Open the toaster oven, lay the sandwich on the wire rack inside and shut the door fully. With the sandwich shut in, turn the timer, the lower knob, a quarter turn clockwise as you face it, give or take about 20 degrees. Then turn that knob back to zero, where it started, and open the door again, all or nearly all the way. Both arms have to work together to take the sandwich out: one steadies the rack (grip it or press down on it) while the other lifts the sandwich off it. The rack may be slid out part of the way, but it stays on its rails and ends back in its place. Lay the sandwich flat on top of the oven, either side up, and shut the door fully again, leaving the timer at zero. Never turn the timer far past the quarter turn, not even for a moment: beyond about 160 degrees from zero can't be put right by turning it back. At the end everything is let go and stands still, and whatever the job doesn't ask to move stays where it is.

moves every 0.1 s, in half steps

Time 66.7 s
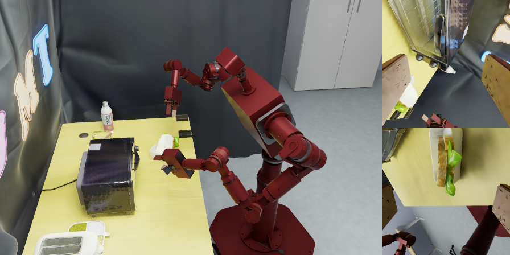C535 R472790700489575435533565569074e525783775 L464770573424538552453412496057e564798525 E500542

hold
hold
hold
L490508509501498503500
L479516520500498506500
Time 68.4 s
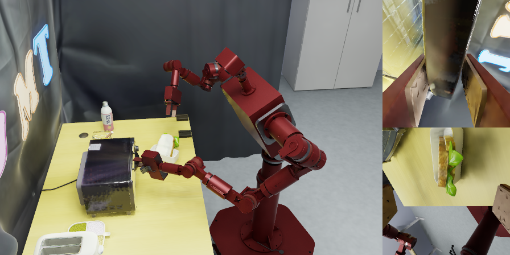C535 R471790699490575435533565569074e524783774 L434790598416522550473404497023e559795535 E500542

L498500499500500500494
L498498499500500500495
L516502502500500500495
L533506504500500500495
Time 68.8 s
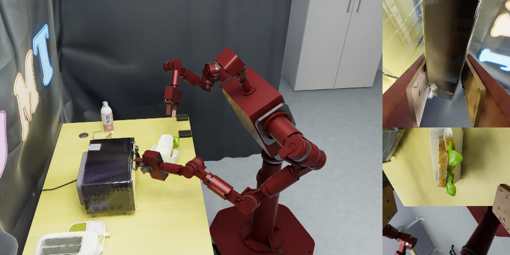C535 R472790700489575435533565569074e524783775 L436790599416522550474403499023e561796534 E500542

L548512503502500501507
L558518505e547528488
L560520493501498496514e549526474
L562522479500500496510
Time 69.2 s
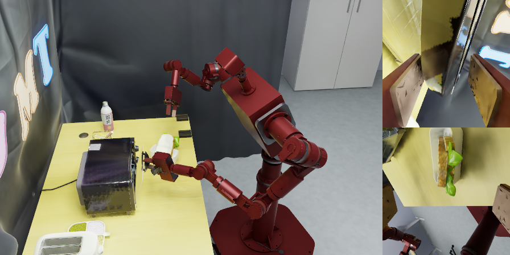C535 R472790700489575435533565569074e525783775 L448792598416521550473404497036e570801531 E500542

L560522461500500494516
L557524445502500490514
R499510491 L548532437500500489500
R498520482501502503500 L540540434500500489500
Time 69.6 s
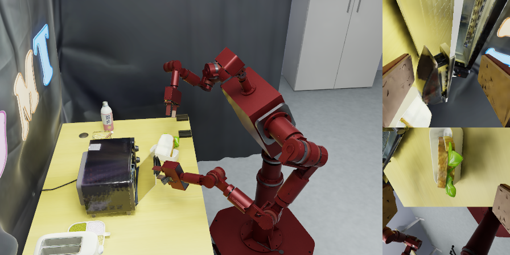C535 R471791699489575435533565569074e525783774 L459798588418526550468405496051e579804522 E500542

R497526475 L537546437501500487500
R497532473e505512491 L534550438501500485500
R497534473501502503500e507512492 L529564462502500484500
R495532473 L525576484501500481500e527506497
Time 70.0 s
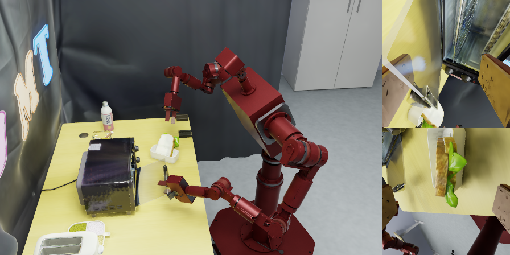C535 R470798693487575436533565569074e527786772 L467812576422536550455411495052e587804510 E500542

R497528475 L517572496501500485500e520508510
R498522478502502501500 L510564502502498490500
R498512489 L506548502
L502534501
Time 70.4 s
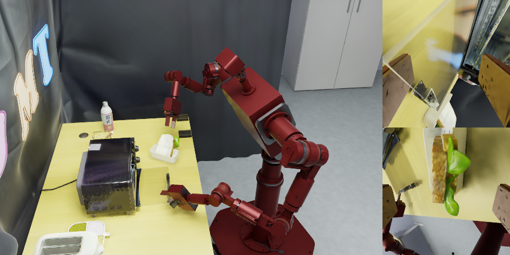C535 R470802689486576437533564569074e527789769 L469824576424541550450414495052e590805512 E500542

L500518500
L500506500
hold
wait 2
R498510489
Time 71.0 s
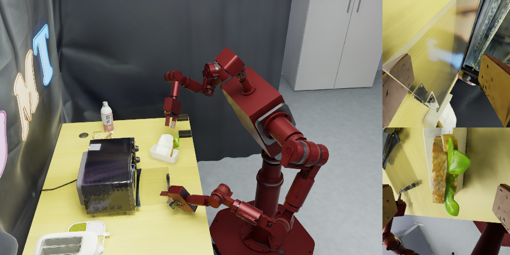C535 R470803689486576437533564569074e527789769 L469825575423541550450413494052e591806512 E500542

R497522480
R496532471498500499491
R494536466498500499491
R492538465498500499492
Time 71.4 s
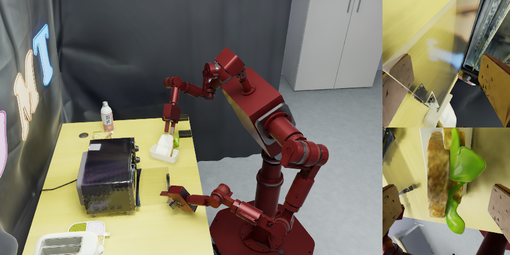C535 R469810683486575436533565569065e528793764 L469825576424541550450413495052e590806512 E500542

R492538465500500500493
R494530470500500500494
R497524475497500501495
R499514487500500500460
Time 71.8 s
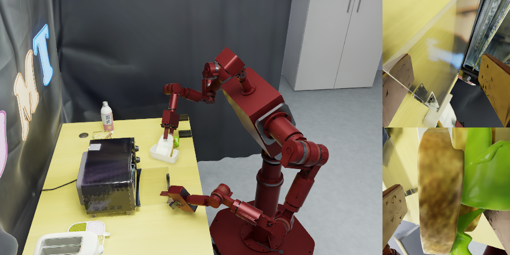C535 R468816677485575435533565568045e528797760 L469825575423541550450413495051e591806512 E500542

R500504496500500500460
R498502499500500500469
R498500499500500500472
R502486505500500500472
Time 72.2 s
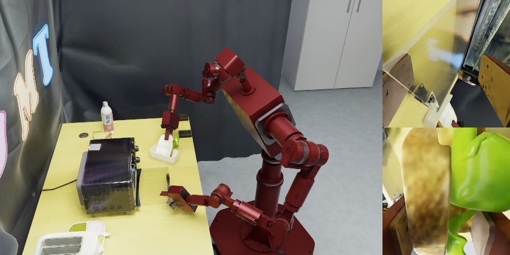C535 R468816677486575436533565568028e528797760 L469825575423541550450413495051e591806512 E500542

R504474512500500500473
R505458515
R507446515
R502438511
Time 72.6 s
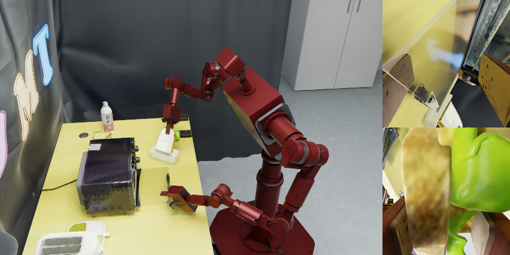C535 R469808679486575436534565568028e525794762 L469825575423541550450413495051e591806512 E500542

R500434506
R500446504
R499460502
R500480500
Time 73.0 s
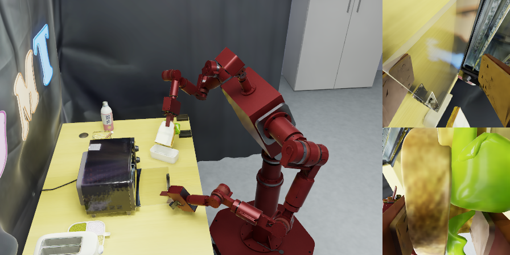C535 R469796681486575436533565568028e516792762 L469825576424541550450413495051e590806512 E500542

R500496500
hold
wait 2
R494500481
R491502462499502502490
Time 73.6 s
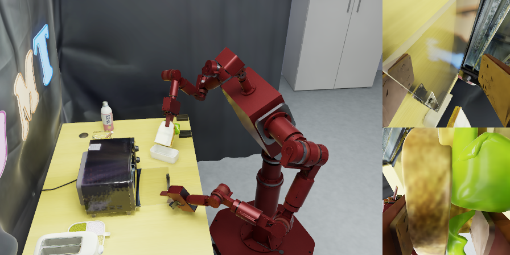C535 R469796678485575436533565568028e513792760 L469825576424541550450413495051e590806512 E500542

R485502432495506507490
R481504409495506509490
R478504393495506509490
R476504384495508509490
